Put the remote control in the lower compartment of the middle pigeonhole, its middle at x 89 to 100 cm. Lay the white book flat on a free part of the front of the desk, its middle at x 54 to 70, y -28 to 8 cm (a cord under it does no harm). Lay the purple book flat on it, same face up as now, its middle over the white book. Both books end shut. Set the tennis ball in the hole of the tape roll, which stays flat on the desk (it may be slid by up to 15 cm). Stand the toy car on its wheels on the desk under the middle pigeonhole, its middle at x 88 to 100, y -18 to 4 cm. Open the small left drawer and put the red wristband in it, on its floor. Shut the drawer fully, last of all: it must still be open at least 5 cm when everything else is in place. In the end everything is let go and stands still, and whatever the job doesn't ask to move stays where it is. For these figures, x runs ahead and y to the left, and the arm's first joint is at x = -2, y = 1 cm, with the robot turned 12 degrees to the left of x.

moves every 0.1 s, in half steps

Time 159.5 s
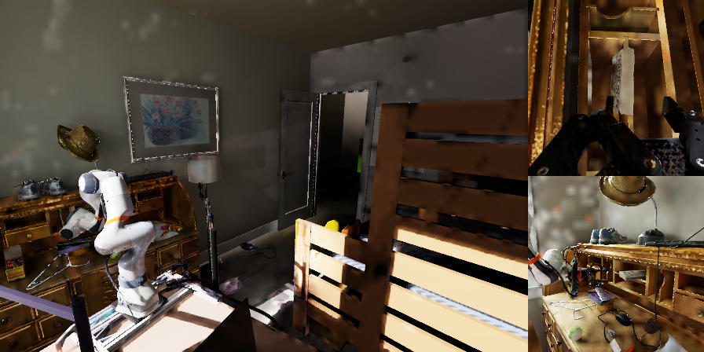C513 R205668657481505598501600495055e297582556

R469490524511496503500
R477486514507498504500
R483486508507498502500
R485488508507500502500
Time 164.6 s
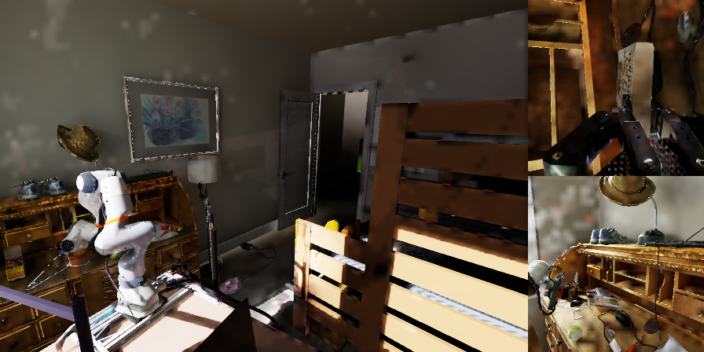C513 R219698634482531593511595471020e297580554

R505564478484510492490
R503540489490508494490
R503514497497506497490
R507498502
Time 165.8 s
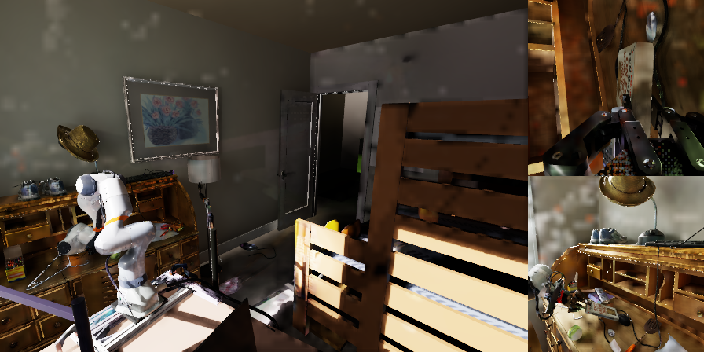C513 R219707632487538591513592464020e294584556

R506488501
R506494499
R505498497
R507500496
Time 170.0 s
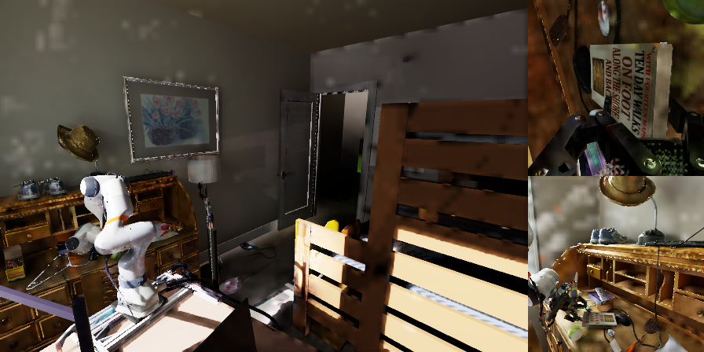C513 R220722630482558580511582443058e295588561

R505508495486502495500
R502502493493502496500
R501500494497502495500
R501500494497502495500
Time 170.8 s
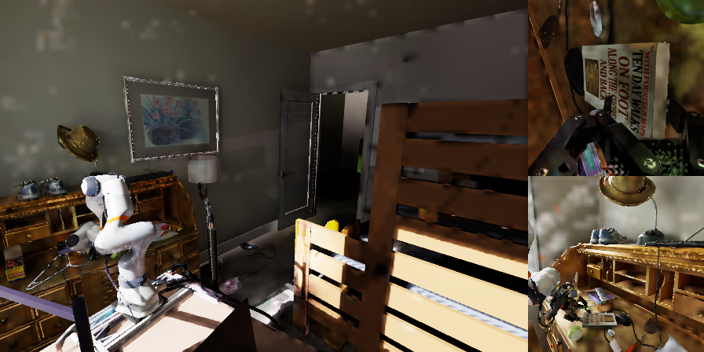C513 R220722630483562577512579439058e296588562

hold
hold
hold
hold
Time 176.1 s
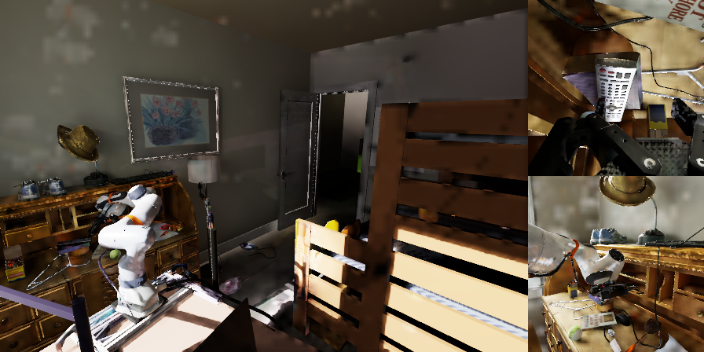C513 R196699642440574470551506414072e327621594

R501502498
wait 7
R494504501
R489508505
R472522511500502502500
R453534518500504502500
R439544519
R429550519501506504500
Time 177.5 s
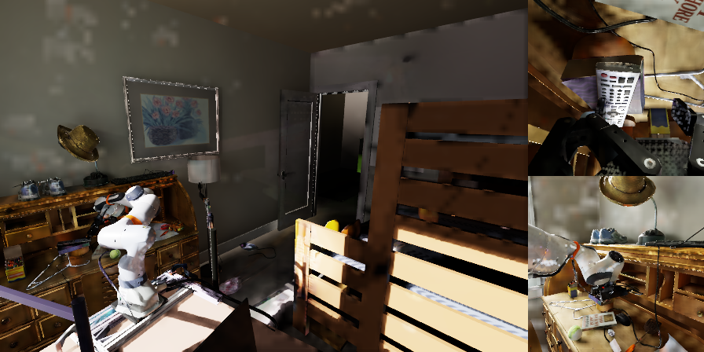C513 R193702642441575470551506414072e323622594

R432552517499504504500
R440550515499504504500
R454542515499504506500
R466536514499504506500
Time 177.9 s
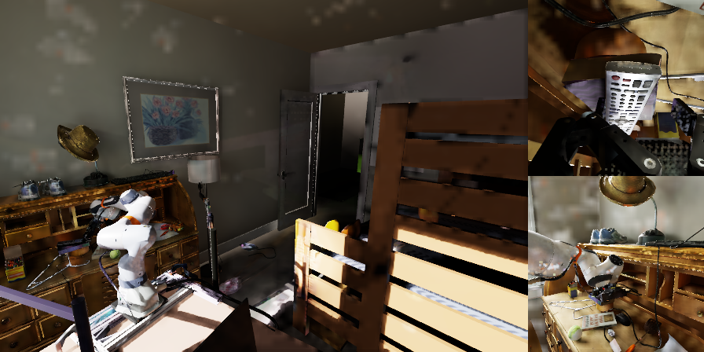C513 R186707642441575471551506414072e316627592

R477526516499504506500
R484522518499504506500
R486518518499504504500
R485518516499504504500
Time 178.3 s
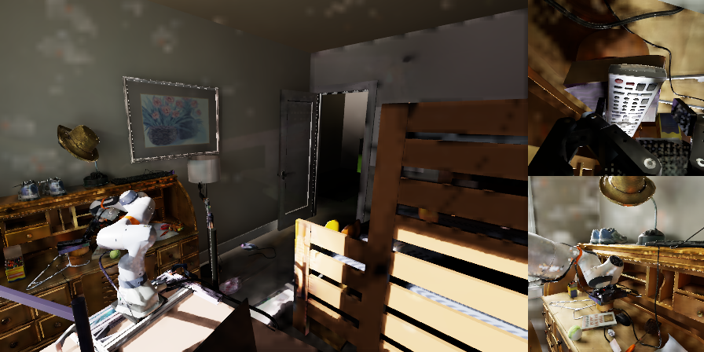C513 R185708642441575471550506414072e315628592

R484518512499502504460
R484518510499502504460
R486518510499502504460
R489514507501500504460
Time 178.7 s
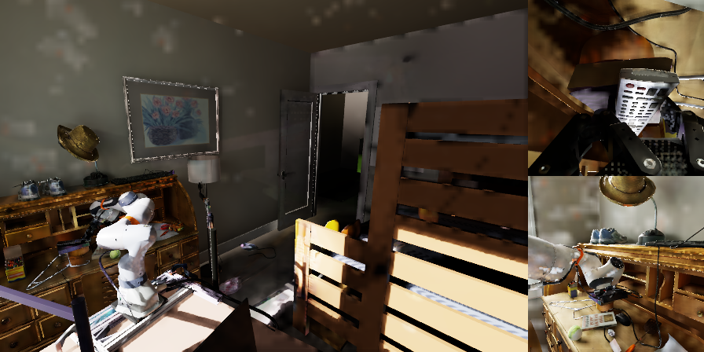C513 R184709643440574471549505413051e314630592

R495508505501500504460
R499508502500498502460
R498508500500498502460
R500508500
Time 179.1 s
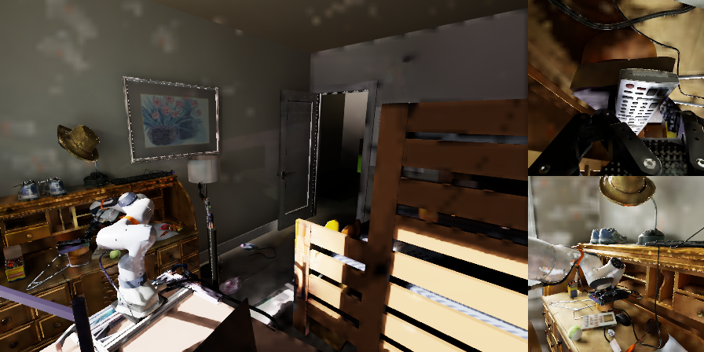C513 R183709644439574471548505412051e314631592

R500508500
R501508498
R501508498
R510500491
R517492484
R538476472501504498490
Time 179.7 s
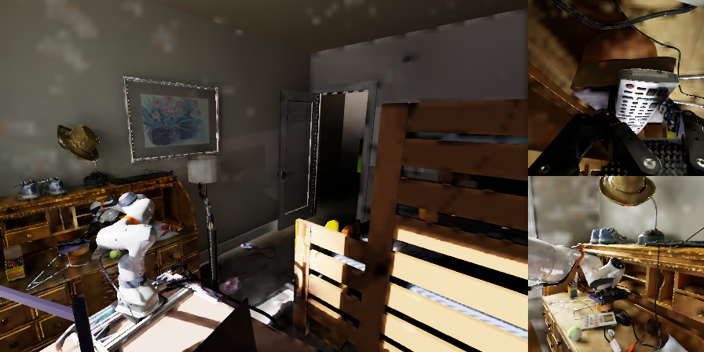C513 R183709644439574471548506412051e315630592

R560460459503508495490
R589448460505526486490
R614436462505542476490
R636432467504556466490
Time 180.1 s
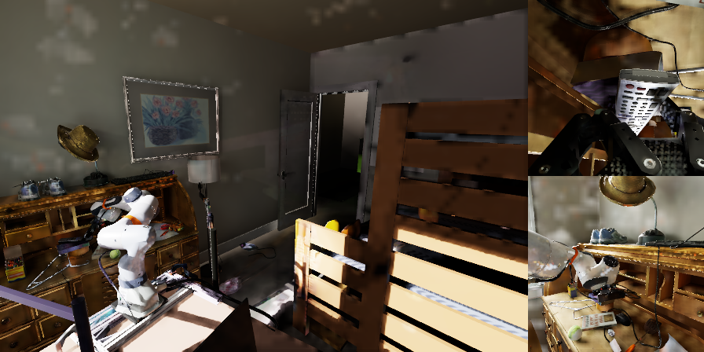C513 R188704644435574480536507407051e322621593

R653440469506564457490
R664450472505568453490
R667456478505572453490
R663458491506576464490
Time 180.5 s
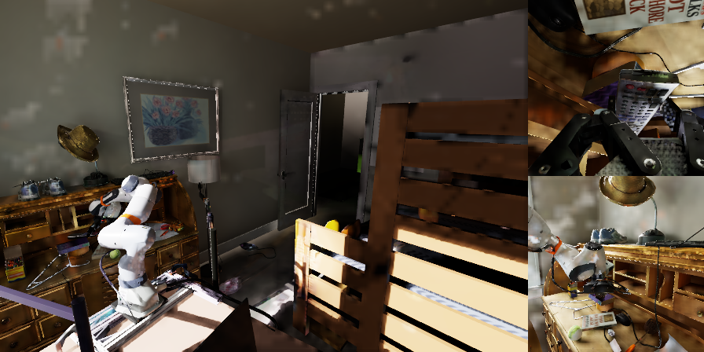C513 R199697644443582497511504401051e328602588

R656456507507578471490
R638458526509580485490
R623458540510580498490
R604458557512580514490
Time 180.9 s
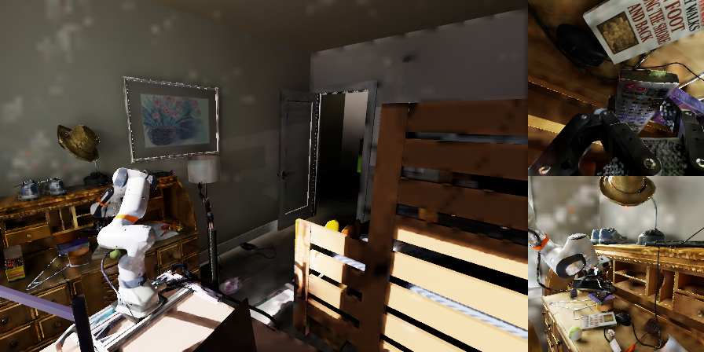C513 R214690652451584523472510405051e325585576

R593460568512580524490
R582466565511574528490
R574470558509566527490
R560474537505550521490
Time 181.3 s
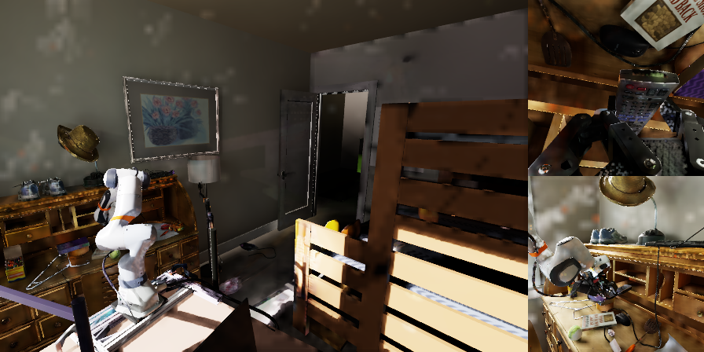C513 R221686664451574545442510420051e318582571

R554476520502540516490
R548482505498526511490
R548488494495520505490
R549492490495514503490
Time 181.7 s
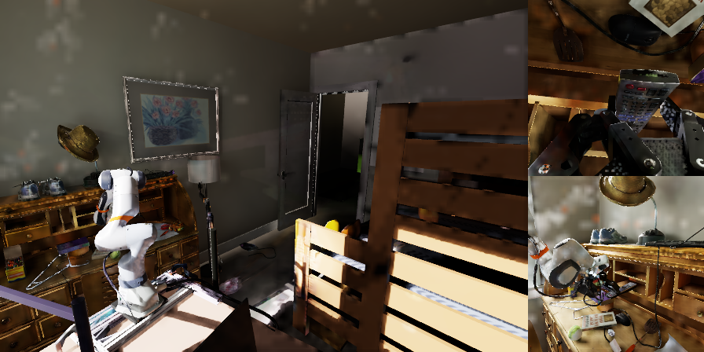C513 R221684668451570552434509425051e314582569

R551494488494512501490
R548494486494512501490
R548496484494512501490
R543500483494508499490
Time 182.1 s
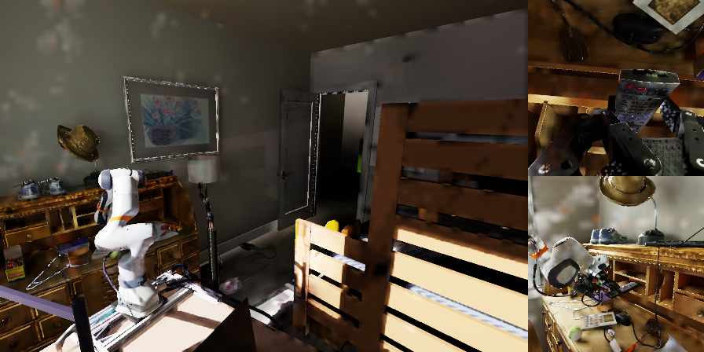C513 R224682669452570553431508428051e314581568

R534506479496506499490
R521512478
R510514483
R502512489
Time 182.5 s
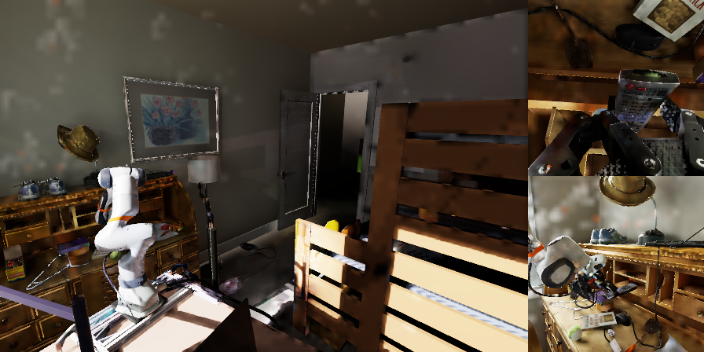C513 R228683666454571553430507429051e316578566

R496508499
R495502503
R493500506
R493500506
R493500506
R493500506
R493500506
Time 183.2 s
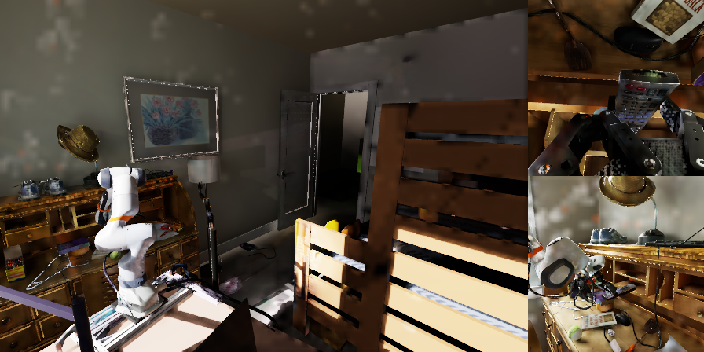C513 R228683665454571553430507429051e316578565

R495502505
R496502507
R498502507
R498504507
R497504505
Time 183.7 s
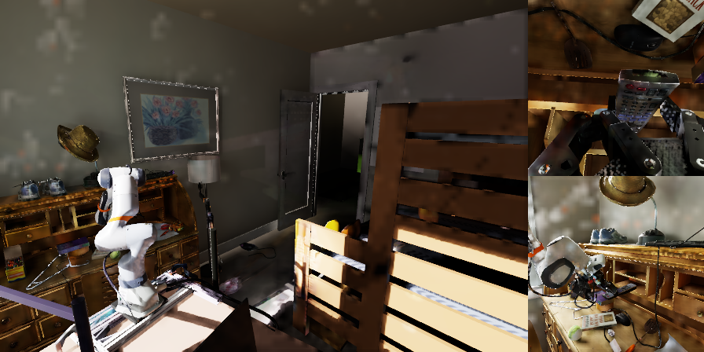C513 R228683666454571553430507429051e315578566

R499504502
hold
hold
hold
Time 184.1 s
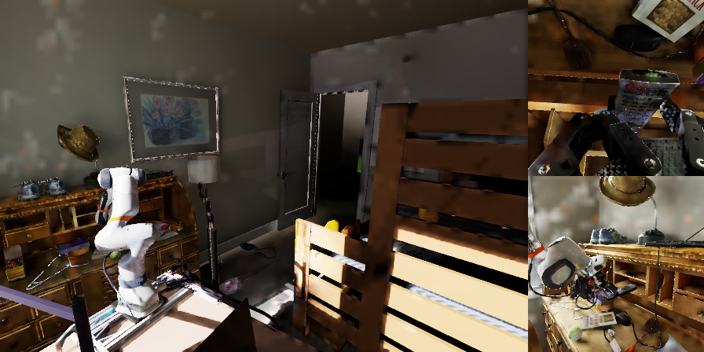C513 R227683666453571553430506429051e315579566

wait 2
R489500513498498500490
R476500527497496503490
R451502551497496505490
R431504572495494505490
R418508588497494503490
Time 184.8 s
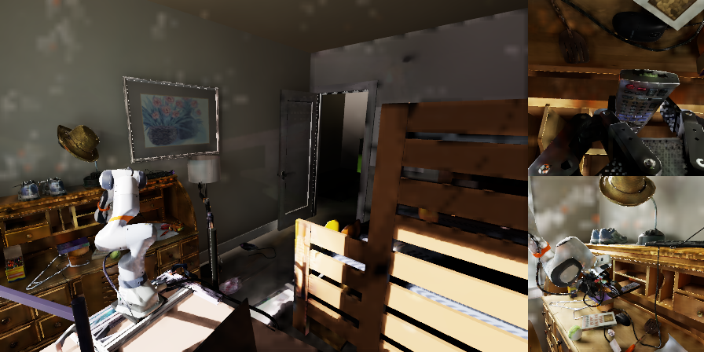C513 R221683672452571551430504429051e314583570

R410510596499496502490
R407512599
R404514597
R416518586
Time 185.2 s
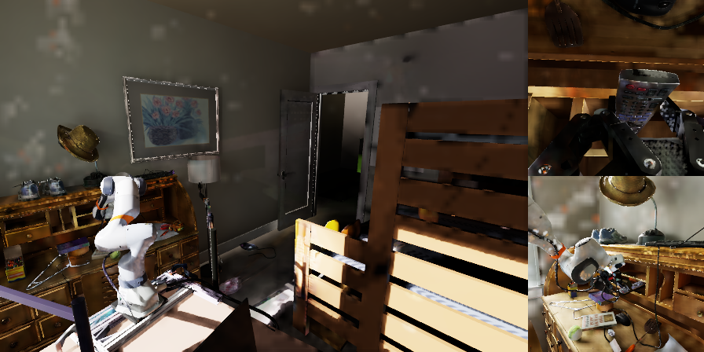C513 R209684683451571550430502428051e309594577

R430522577
R453522561
R468520547
R483512533
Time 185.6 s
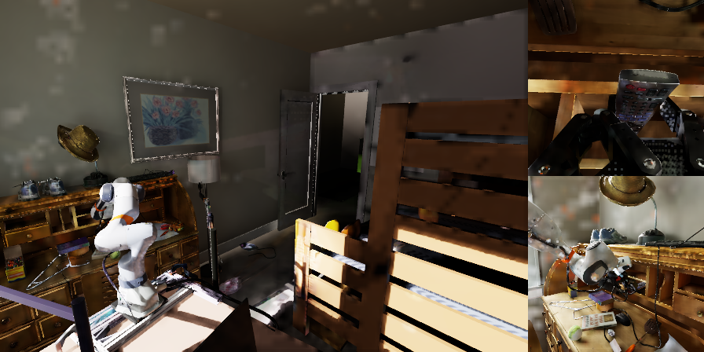C513 R202687690450571550431502428051e304604580

R494506524
R500502516
R503500514
R502500510499498496524
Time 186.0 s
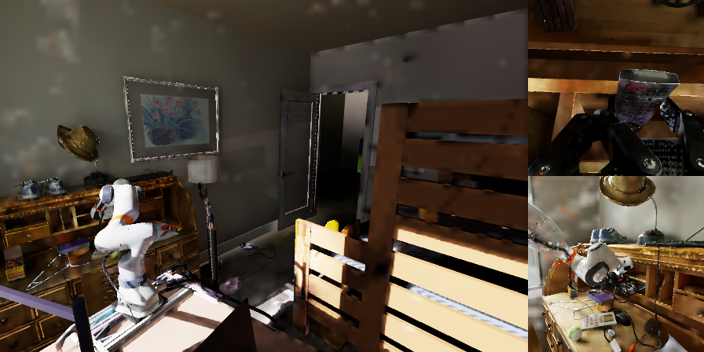C513 R201687692450570550431502428051e303606581

R504500509499498496524
R502500508500498498524
R503502503500498498517
R502508500500498498508
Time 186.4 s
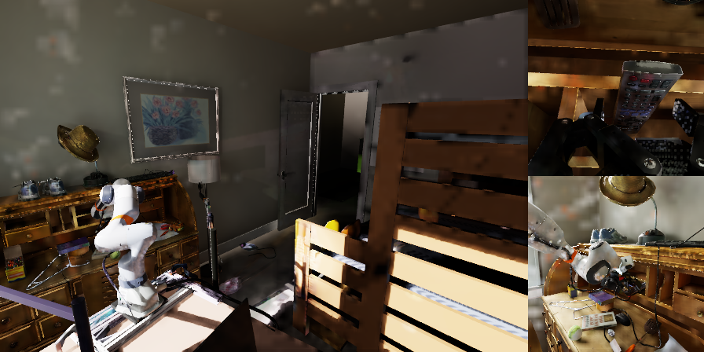C513 R201686693450571550431503428075e303607581

R504508499
R504506499
hold
hold
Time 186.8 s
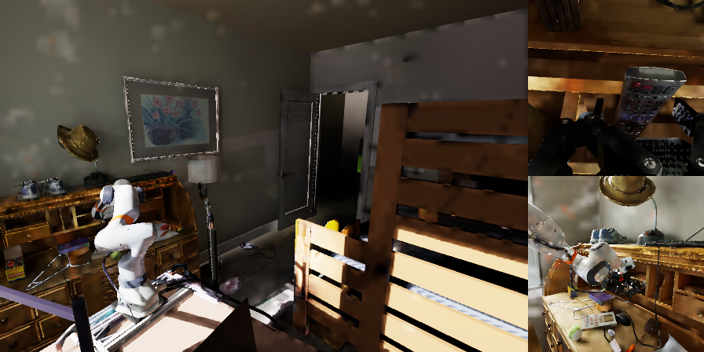C513 R201688693451571550431504427075e304607581

R497496497
R497498497
R499498496
hold
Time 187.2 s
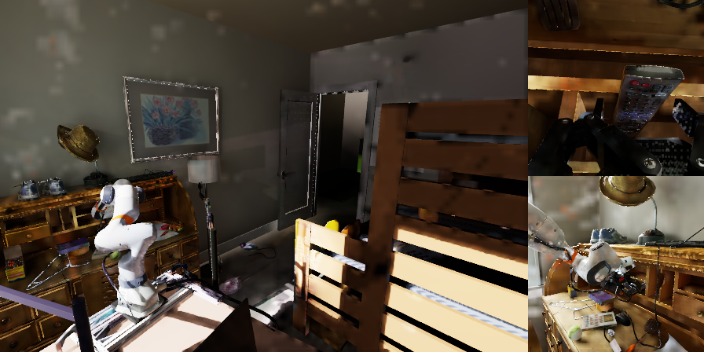C513 R201687693450571550431503427075e304607581

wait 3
R505494495
R510490489
R524474473
R538460460
R546452437500500492500
R550452418503500485500
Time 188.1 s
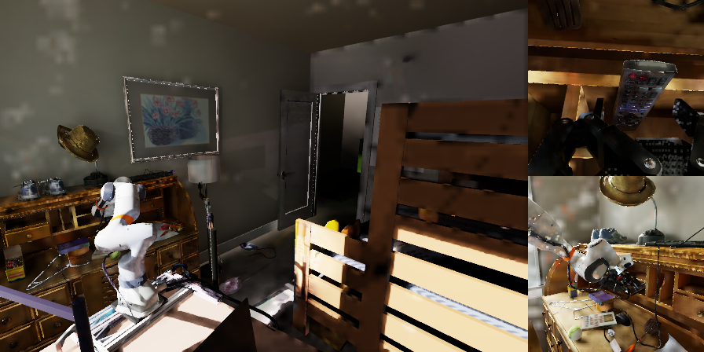C513 R203683690450571550432504427075e305601579

R544466393505498468500
R540482377505500453500
R528500361506502439500
R520508353508504430500
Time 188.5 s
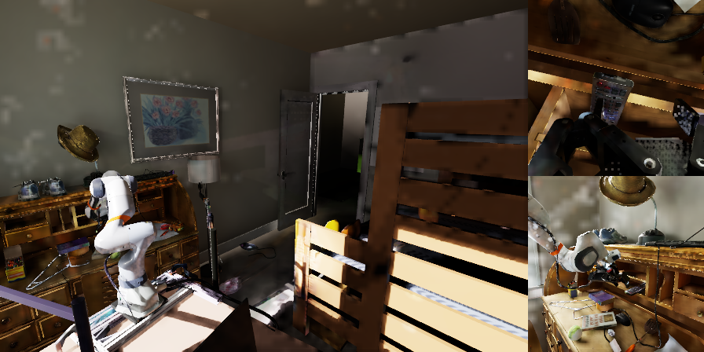C513 R204683677463578550439519424075e301591569

R512512353514504429500
R507514358520502431500
R496518365530498439500
R485524372539494447500
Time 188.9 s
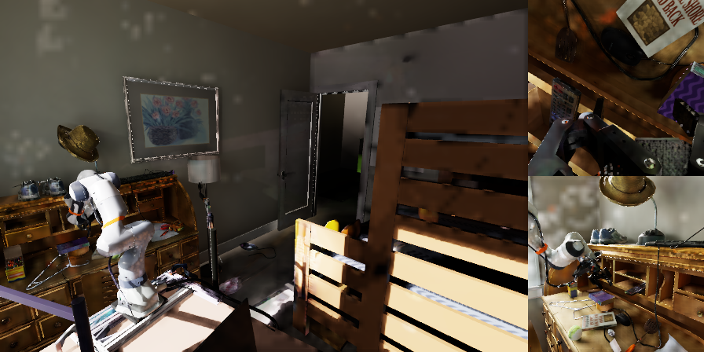C513 R200687651495581558457551425075e287586549

R469528372550488459500
R455534373558482467500
R441544376562474475500
R434550380565468480500
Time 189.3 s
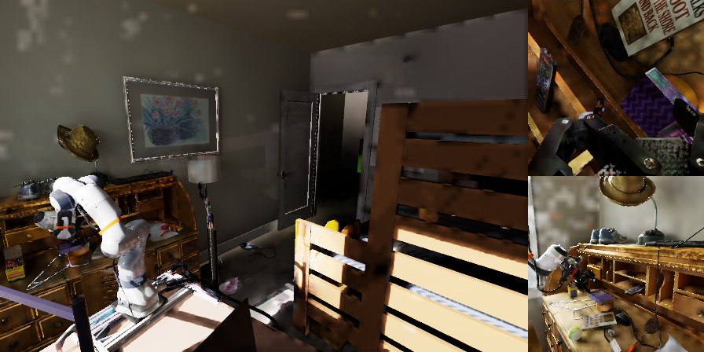C513 R191694630501562578480577439075e277589531

R426562390562462485492
R422570400561456487492
R422574416553454489488
R421574429550452492494
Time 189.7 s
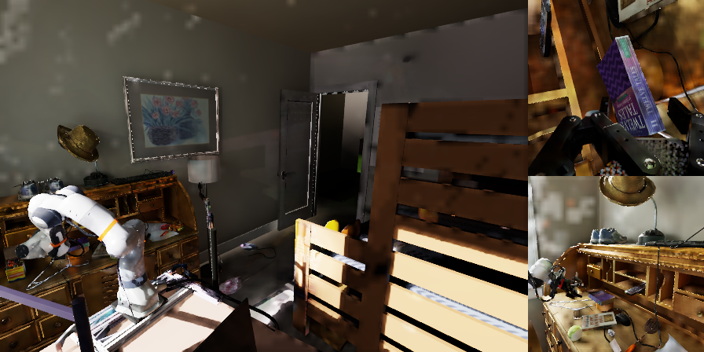C513 R181705611486538591501592462063e268601515

R431554455538462497494
R444536473527472500500
R463514493515484503500
R474498504508492506500
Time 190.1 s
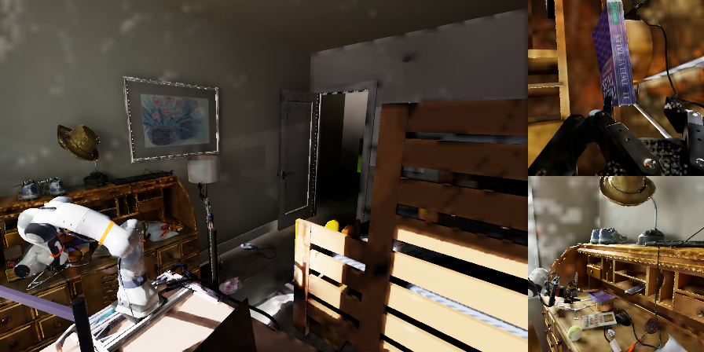C513 R174713605473526593510596475059e264611508

R486488510504496507500
R492486508502498508500
R495490505500500508500
R497492503499500506500
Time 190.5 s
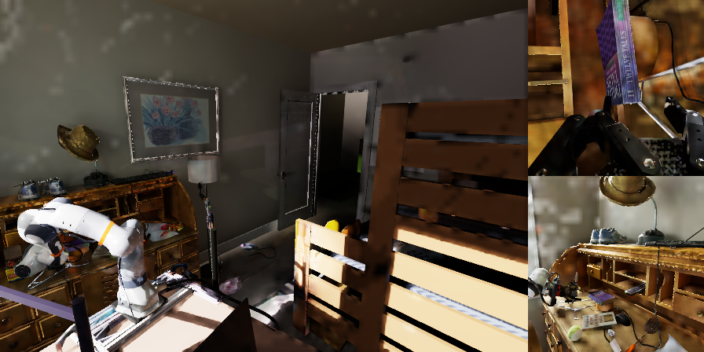C513 R173712606472525593509597477059e263612507

R497496503
hold
hold
R500504498
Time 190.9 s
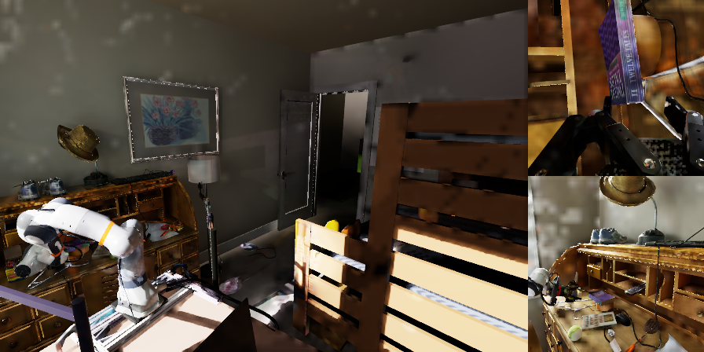C513 R172711606472524593507597477059e263612507

hold
hold
hold
hold
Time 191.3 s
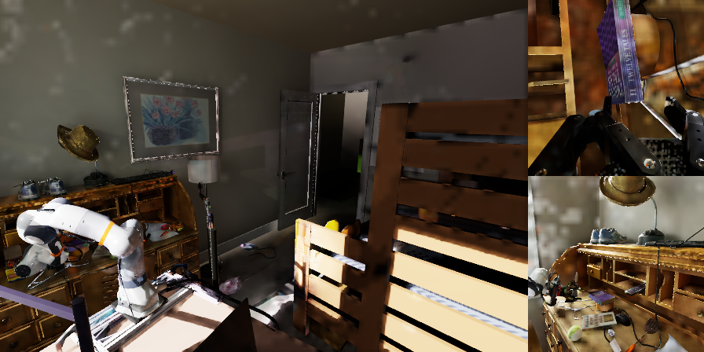C513 R172712606471524593507597477059e263613507

R498504507
R495508514
R489518530
R483528547
R476530563
R472530573
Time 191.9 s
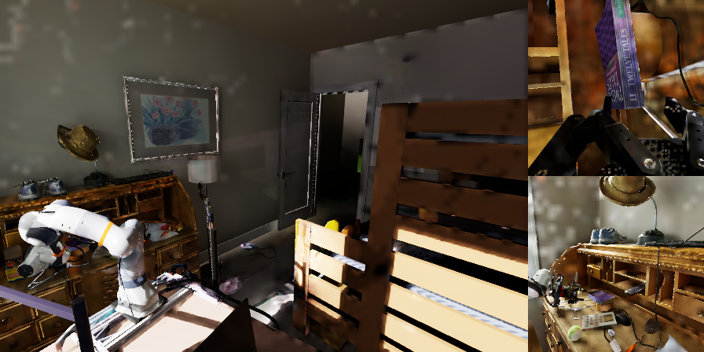C513 R171714611471524593506597477059e262616510

R470522573
R470514571
R472508562
R474504556
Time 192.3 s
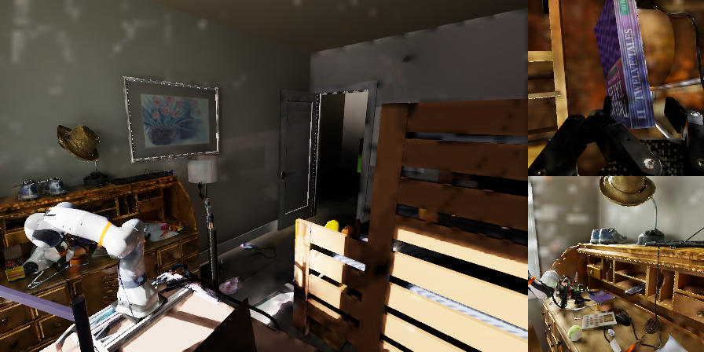C513 R168715621471524593505597477059e261622516

R479504542
R485506530
R490506517
R492506510
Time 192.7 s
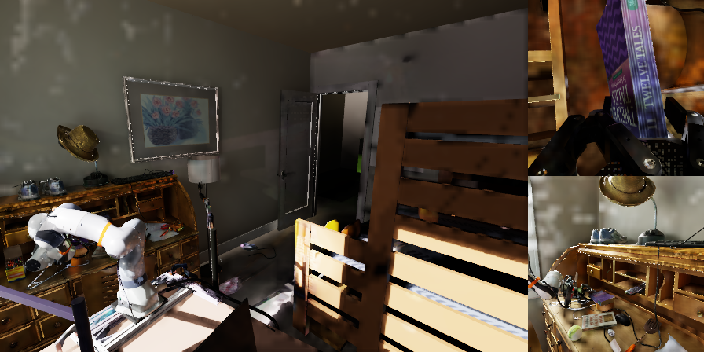C513 R166715625471523593505597477059e260624520

R496506507
R498504507
R498504507499502496460
R499504506497502497460
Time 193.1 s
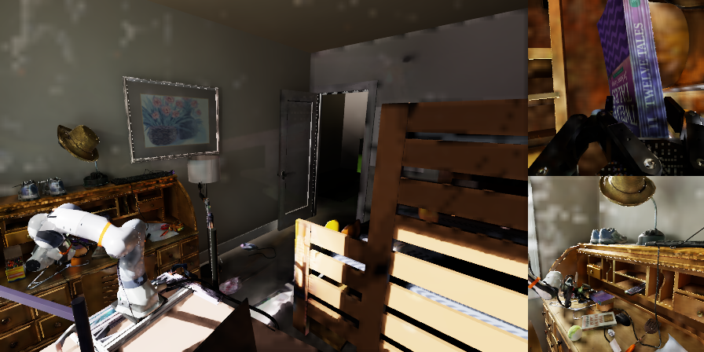C513 R165715625470523593506597478056e260624520

R501504504498502499460
R501504504498502500460
R502502501498502500462
R508508500498502500464
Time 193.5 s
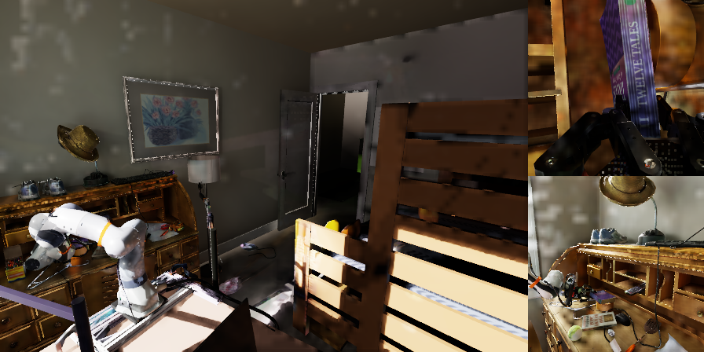C513 R164714626470523593507597478036e260624521

R512512499498504500465
R512512499496504501465
R512512499496504501465
R512512499
R512512499
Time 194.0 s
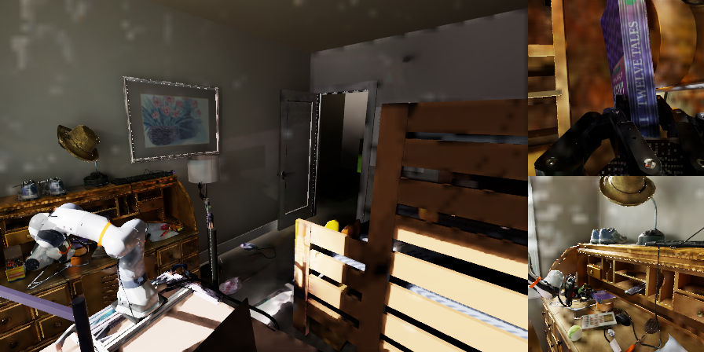C513 R164714626471523593507597478035e260624521

R512514497
R512514497
R514502497
R515492494
R520466491
R528438487
R554424485497502495490
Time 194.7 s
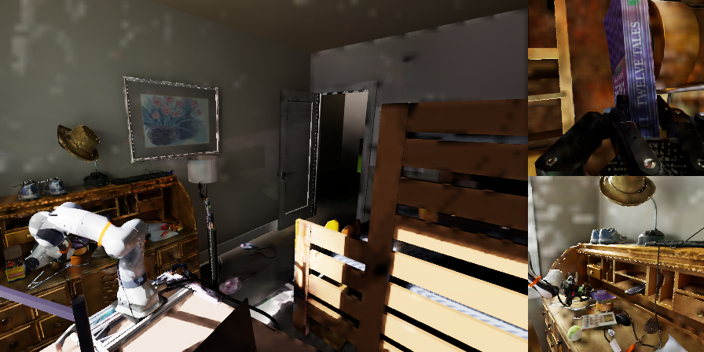C513 R165712626472524593506597477033e261622521

R578420481496500491490
R617436482496498484469
R649448484497496480470
R668452490499494480470
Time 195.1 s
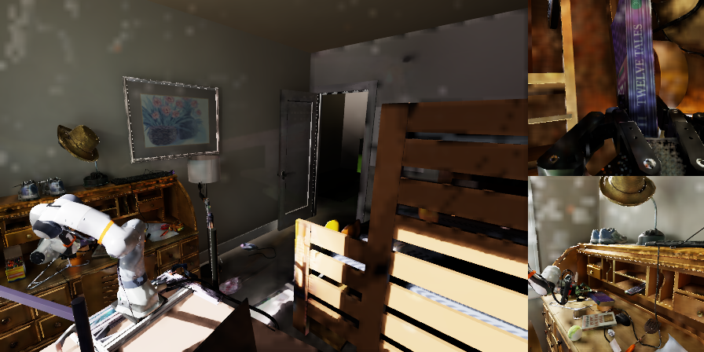C513 R180710626475529592513595473031e264610518

R679452491499494480470
R666452490500496482490
R650452490500496484490
R608450488502496489490
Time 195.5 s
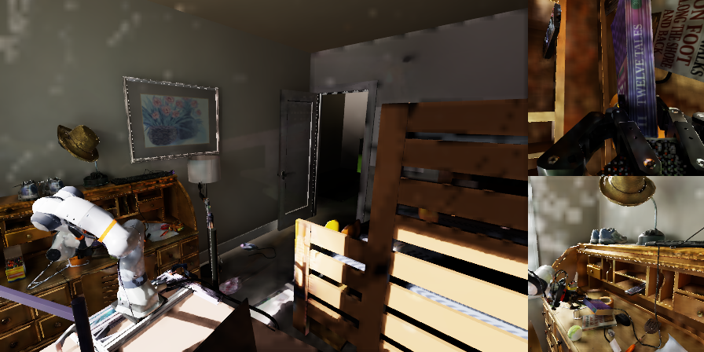C513 R203710627479534592524593471031e268600515

R576450490503494495490
R539448491504494499490
R517448494505492503490
R503448497505492503490
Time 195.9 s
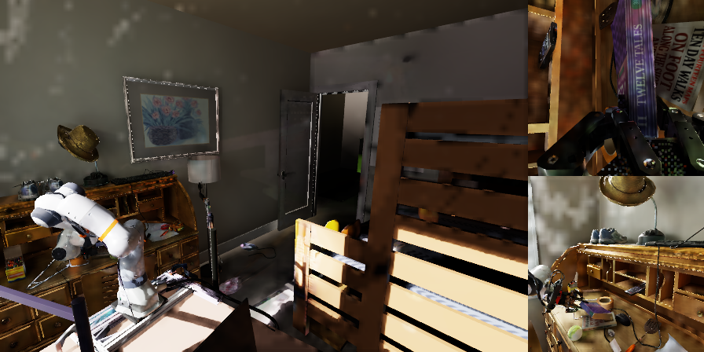C513 R211710625480536591527592470031e270596514

R498448499505494505490
R496448501505494505490
R496448501507494504490
R496456501505494503490
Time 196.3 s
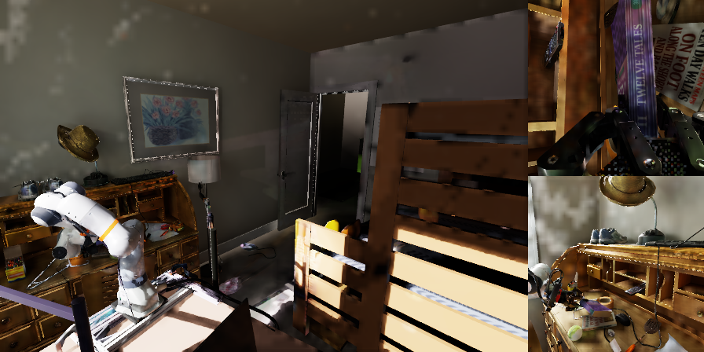C513 R211707626478534591526592472031e271595513

R500470498
R500486498
R500496500
hold
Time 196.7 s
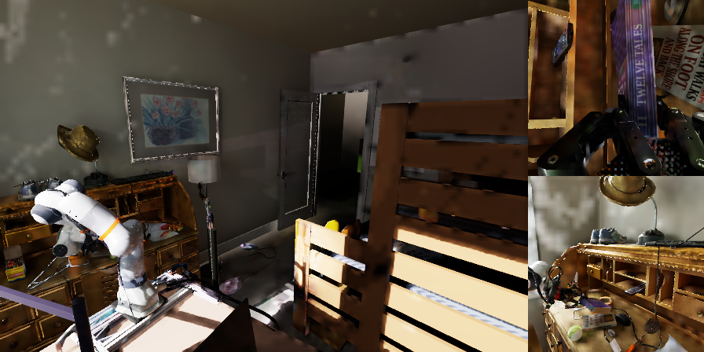C513 R211703625477534591526593472031e273592512

R499504502
R497504503
R497504503
R497504503
R497502503
R497502503
R497502503
R497502503
R503516505
R508530508500500500490
R513550511498502500490
R518568514496502499490
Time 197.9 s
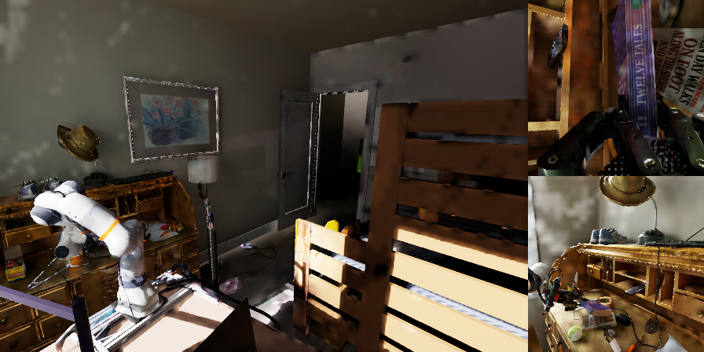C513 R213707625477534591526592472030e271594513

R511562512
R503550512
R494530510
R489516507
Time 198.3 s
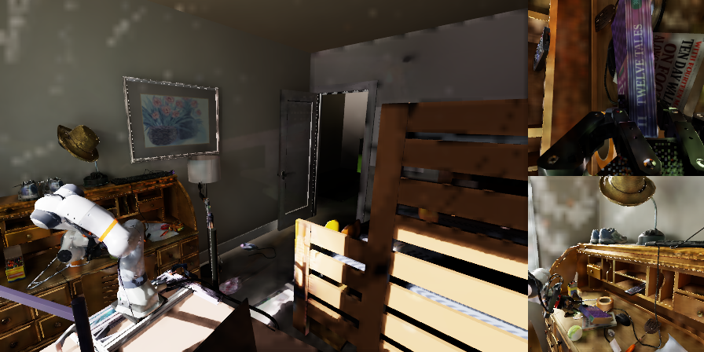C513 R215714626478536591527592471030e269598514

R489506505499500502533
R491504504499500502533
R493504506499500502533
R499506502498500500523
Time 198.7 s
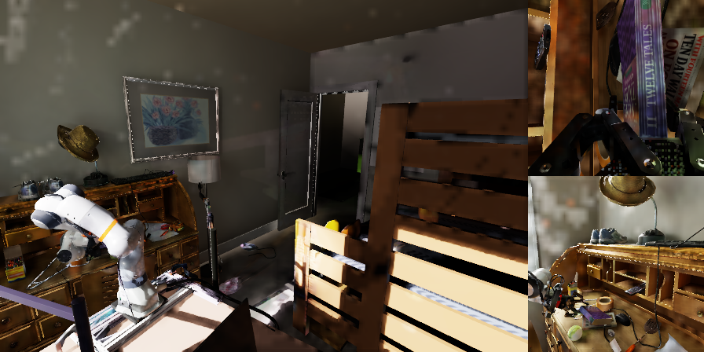C513 R214714627477535591526592471053e269598515

R500506500498500500514
R501506496500500500505
R501504496
R501502496
